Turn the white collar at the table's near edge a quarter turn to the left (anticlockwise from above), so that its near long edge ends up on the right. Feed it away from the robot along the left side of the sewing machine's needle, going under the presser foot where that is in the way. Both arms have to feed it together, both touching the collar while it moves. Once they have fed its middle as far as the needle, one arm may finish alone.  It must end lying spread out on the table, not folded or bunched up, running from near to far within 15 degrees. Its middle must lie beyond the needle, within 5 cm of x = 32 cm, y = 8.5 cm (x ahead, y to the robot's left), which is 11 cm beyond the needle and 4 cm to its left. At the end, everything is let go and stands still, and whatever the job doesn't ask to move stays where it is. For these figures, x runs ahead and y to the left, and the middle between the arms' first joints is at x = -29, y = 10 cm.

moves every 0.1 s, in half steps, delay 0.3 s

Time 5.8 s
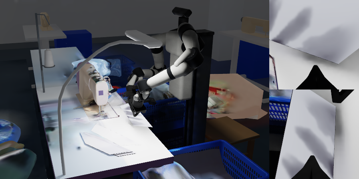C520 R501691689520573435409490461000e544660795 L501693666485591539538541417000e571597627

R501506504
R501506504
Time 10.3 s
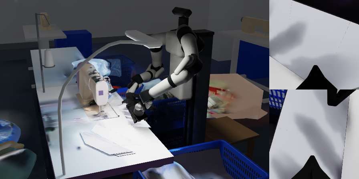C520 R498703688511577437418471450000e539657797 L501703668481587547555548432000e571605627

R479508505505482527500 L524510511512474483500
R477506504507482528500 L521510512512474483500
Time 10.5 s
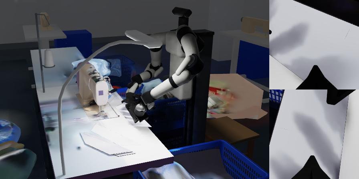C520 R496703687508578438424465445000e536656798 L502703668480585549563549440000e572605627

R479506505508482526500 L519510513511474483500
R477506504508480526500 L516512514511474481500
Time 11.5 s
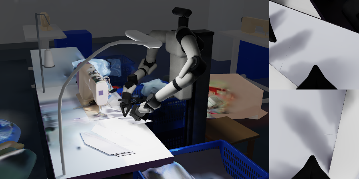C520 R484703688489583445467445423000e525649798 L501703676474576560591540488000e575607627

R472506513512482526500 L507512541514480478500
R474504512512482526500 L506512543517480476500
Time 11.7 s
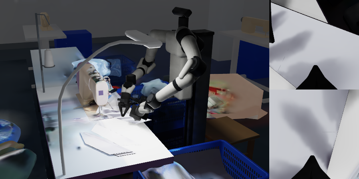C520 R481704688486584447477445420000e523647797 L500703678473574561593535498000e575608627

R476504513513480524500 L505512544517480476500
R478506513513480522500 L506512543516482478500
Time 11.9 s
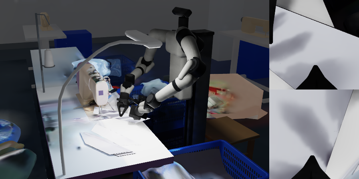C520 R478703689481584449487446417000e521646797 L499703681472573563595530507000e575609627

R487506512510488514500e498498499 L510512531510490484500
R490506509507490511500e500500500 L509512527507492486500
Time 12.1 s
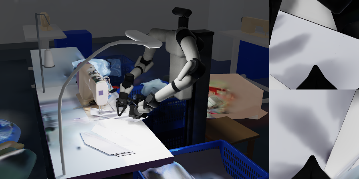C520 R476703690477584450497448414000e520644797 L498703685472570565596523516000e574611627

R494506506507490511500 L504510523507492486500
R491504507509490512500 L504510525507492486500
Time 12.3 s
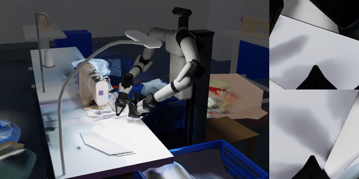C520 R474703691475584452505451413000e519644797 L497702688472568567596519522000e573612628

R491504507507492509500 L507512522507494488500
R496506505506494506500 L510512514504494489500
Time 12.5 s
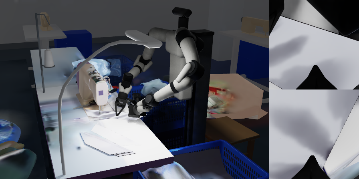C520 R473703691473583452509453412000e518643797 L496702690471568568596515525000e573613628

R496506505504494506500 L510512514504496489500
R496506505504494506500 L508512513504496489500
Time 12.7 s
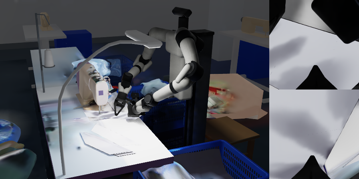C520 R472703692471583453513455412000e518643797 L495702691471567569595513528000e572614629

R495506507506494506500 L508510513504496489500
R495506507507494505500 L509510512504496489500
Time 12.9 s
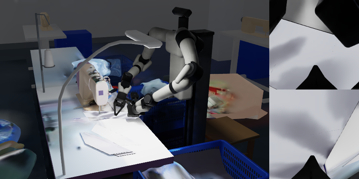C520 R471703692470583453515455412000e517643797 L495702692471566569595510530000e572615629

R498506506506496502500 L510512508503498492500
R501508504 L511512506
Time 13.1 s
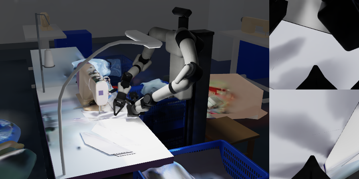C520 R470703692469583453517457412000e517642797 L494702694471565570595508532000e572615629

R503506503 L514512503
R503506503 L515510501
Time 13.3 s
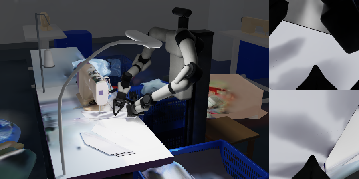C520 R470703692469583454519458411000e517642797 L494702694471565570594507533000e571616629

R501506503 L515510501
R502504501 L513510500
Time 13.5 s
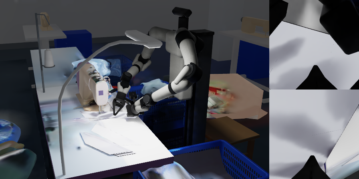C520 R470703692469583454519458411000e516642797 L494702694471565570594507533000e571616629

R502504501 L513510500
L513510500
R501504503 L512508502
R501504503 L512508502
L512508502
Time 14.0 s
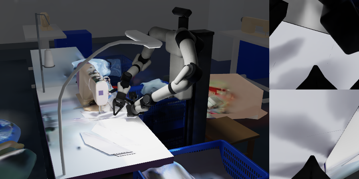C520 R470703692469583454519458411000e516642797 L494702695471565570594506533000e571616629

L512510502
L510508502
L510508502
L510508502
L510508502
R501484503 L504488499
R504462501 L498466499
R512454509498514499500 L486456497501504498500
R520450509494528500500 L464448483503504503500
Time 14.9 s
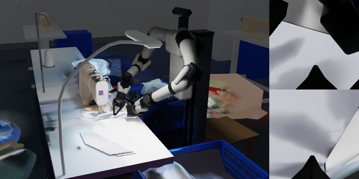C520 R470703692469584455519459411000e516641797 L494702695472565571594505533000e571616629

R548470513492532497500 L433458474502504507500
R570494523496528494500 L420472473502504507500
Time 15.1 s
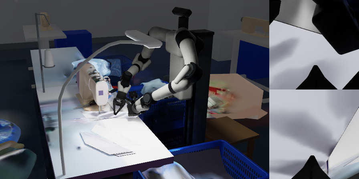C520 R470700694467584458516461409000e517641799 L498701697477565572595499531000e571615629

R571502526496526494500 L422480487504504508500
R559504519496526499500e553524517 L426482505507506509500
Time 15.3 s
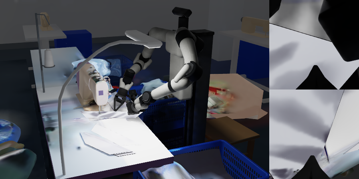C520 R473697696462583460505459409000e520642801 L494699693478565572595499530000e570614629

R550506509496524499500 L434490506505504508500
R545508504495520496500 L445494504504504508500
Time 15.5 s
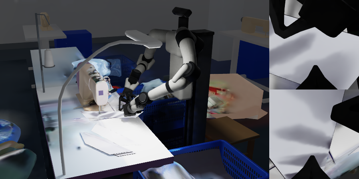C520 R481698699460584463496458409000e525644804 L488700691479565573596498529000e567616630

R532500499494516498500 L455492507504504508500
R522492493494512500500 L460490505504502508500
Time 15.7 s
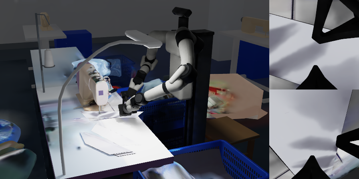C520 R486700701457584468488459409000e530646805 L482700691479564574596498528000e564618632

R513496492494512500500e504504495 L467490503504502508500
R505500493494512500500e498502493 L475494504502502507500
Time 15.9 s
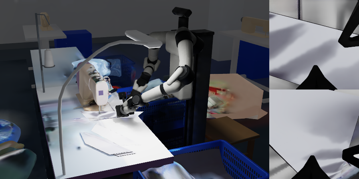C520 R489702702456585470483459410000e533648805 L480702691481563575596498526000e562621633

R496500492496510501500 L478496501502502507500
R493500495496510501500 L481498500
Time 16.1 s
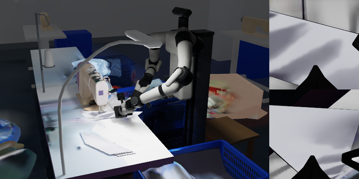C520 R492702702456585470479458412000e535649805 L478702692481562576597498526000e561622634

R495498496496508501500 L486498497
R499502497 L490502498
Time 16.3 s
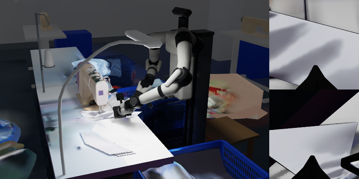C520 R492703701455584471477458412000e535649804 L477702692481562576597499525000e560623635

R499506497e488494498 L492506497
R498510499e486494497 L492510497
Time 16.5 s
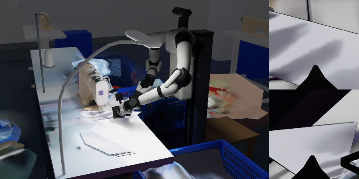C520 R492703701454584471475457413000e535650803 L476702692481561577597500525000e559624636

R500510500 L495510496
R500508500 L499510496
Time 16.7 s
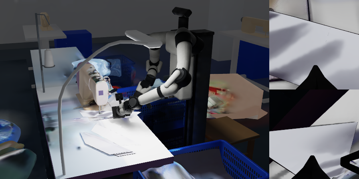C520 R491703701453584472474456414000e535650803 L475702692480561577597500525000e559624636

R502508501 L501510496
R502508501 L501510496
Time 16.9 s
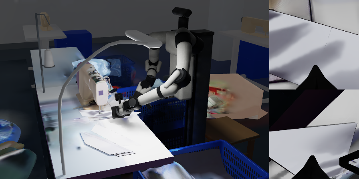C520 R491703700452583471475455414000e534649803 L475702692480560577597501525000e559625636

R501508503 L502510494
R501508503 L502510494
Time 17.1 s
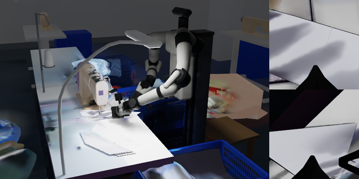C520 R491703700452583471475455414000e534649803 L474702692480560577597501525000e559625636

R501508503 L501510496
R504508501 L503510497
R504508501 L503510497
R501508503 L502510494
R501508503 L503510497
R504508501 L503510497
R504508501 L502510494
R501508503 L504510495
R499508502499496496500 L503508492498494499500
R499506504499490496500 L502506490498488499500
R495508507501480496500 L501506492500478500500
R488508510501474496500 L501506485498470499500
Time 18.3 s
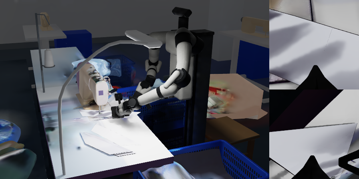C520 R491703700452583471475455414000e533649803 L474702692479560577597501525000e559625636

R477508511501470498500 L497506480498466499500
R467508514503468499500 L492506474498464499500
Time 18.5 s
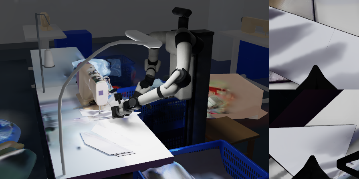C520 R491703700455583467481455413000e531647804 L474702692474560576595501531000e560625636

R456508516504470499500e452454510 L487506470498464499500
R447508517504472501500 L484506469496464499500
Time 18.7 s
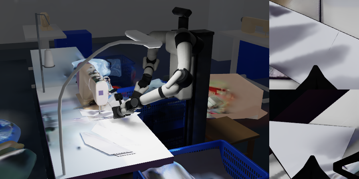C520 R490703699460583461491454412000e528644806 L473702692466559573591501541000e562625635

R441508515504478501500 L479506471496470499500
R443508516504486501500 L478506473496476499500
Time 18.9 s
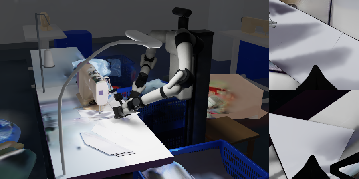C520 R488703699466583456502454411000e524640806 L472702690458559569585500552000e564625634

R449508511504492501500 L479506475498480499500
R467508514 L489506483498488499500
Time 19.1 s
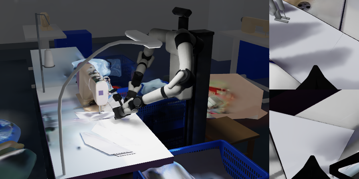C520 R484703698470583452512454412000e520637806 L469702688451559564579500561000e564625634

R473508511504500499500 L490506486498494499500
R473510509 L488506487498494499500
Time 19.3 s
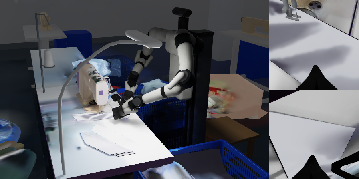C520 R480703698472583451516454413000e518636805 L467702687447560561576500565000e564626634

R469508508504500501500 L485506484496492499500
R478508509 L488506487498492499500
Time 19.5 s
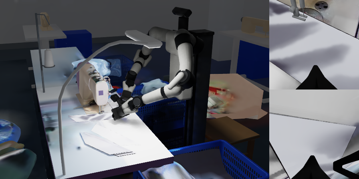C520 R479703698473583451517454413000e517635804 L467702686446559560575500567000e564626635

R478508509 L492508487498494499500
R478508509503502499500 L493508485498494499500
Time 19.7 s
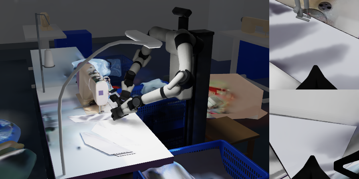C520 R477703698473583451518455413000e516635804 L465702685446560559574501568000e564626635

R478508509 L492508487498494499500
R478508509503500499500 L491506488498494499500
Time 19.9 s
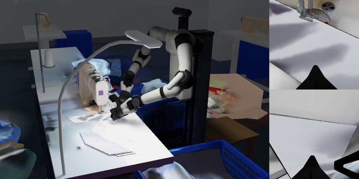C520 R476703698473583451519455413000e516635803 L464702685445560558573500568000e563627635

R483508511 L495508490497494497500
R487508512 L500508489
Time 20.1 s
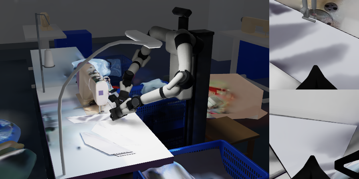C520 R475703697474583451520455413000e515635802 L463702684444559558572500569000e563627635

R491508512 L502508490
R491508512 L501508492
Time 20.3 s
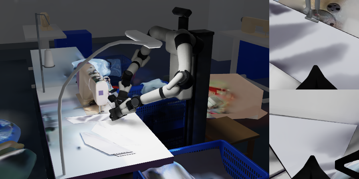C520 R474703697475583451521455413000e515635802 L463702684444560557571500570000e563627635

R491508512 L501508492
R491508512 L502508490
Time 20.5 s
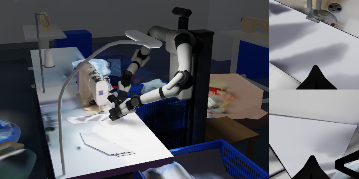C520 R474703697475583451521455413000e515635802 L463702684444560557571500570000e563627635

R491508512 L502508490
R491508512 L502508490
R491508512 L502508490
R491508512 L502508490
R491508512 L502508490
R491508512 L502508490
R491508512 L502508490
R491508512 L501508492
R488486509 L485508484498492499500
R485464505 L470508478496486499500
R500450511 L452508468496480499500
R521440507 L445506463496476499500
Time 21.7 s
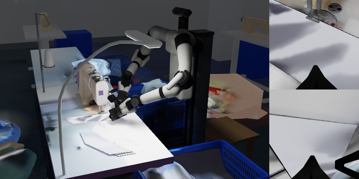C520 R473703697474583451521456413000e514634802 L462702684444560557571500570000e562627636

R516456502 L462506469496482501500
R516470510 L469506474496486501500
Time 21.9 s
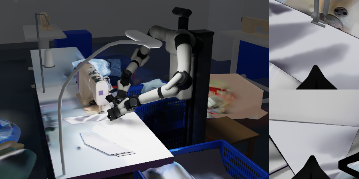C520 R473701700474585454519458411000e514632804 L457702684441560555568499574000e560629638

R525474513 L469506474498486499500
R529470513 L467508469496484499500
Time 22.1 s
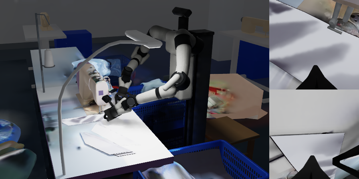C520 R474696700473584453520457412000e514630806 L453702682438560551563500578000e558630639

R525478507 L477508477496486499500
R519484507 L480506478496488499500
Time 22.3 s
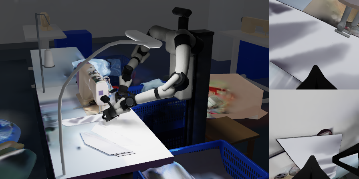C520 R475695703472584454519458411000e515628808 L450702681436560549561499579000e557631640

R518484504 L485506477498490499500
R518484502 L487506476498490499500
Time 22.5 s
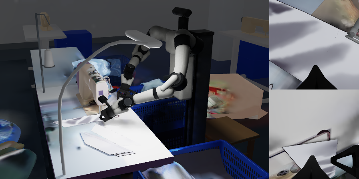C520 R477693704473584454520458411000e515626810 L447702680435560547558500581000e555631641

R515486501 L489508477496490499500
R513486500 L491508478496492499500
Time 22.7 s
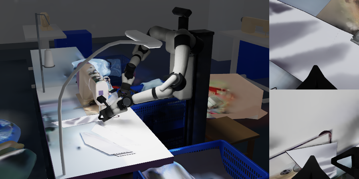C520 R479693705473585454519458411000e516625811 L446702680434560546557499582000e554632642

R513484500 L490506480496492499500
R513484500 L491506478496492499500
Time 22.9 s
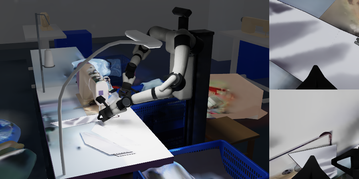C520 R480693706473585454519458411000e516624812 L445702679433559545555499583000e554632643

R511486498e494476504 L493508478496492499500
R508488495e493480502 L496508477496494501500
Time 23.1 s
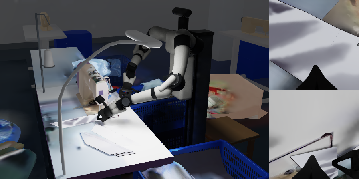C520 R480692707473585454519458411000e517624813 L444702679433559545555499584000e553632643

R499482491 L499508478496494501500
R489484494 L499506478496494499500
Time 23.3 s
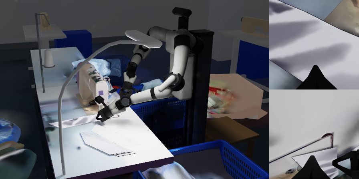C520 R483693708474585455518458411000e517622813 L443702679433559544554499584000e553632644

R492484493 L499506478496494499500
R494486494 L501508479496494499500
